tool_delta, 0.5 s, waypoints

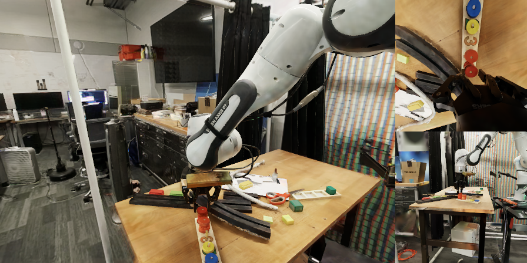R 7 441 607, 1 100 0, -99 1 -14, 43. Camera 508, 0 24 97, 100 2 0

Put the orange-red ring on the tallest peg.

R502499467500500500519
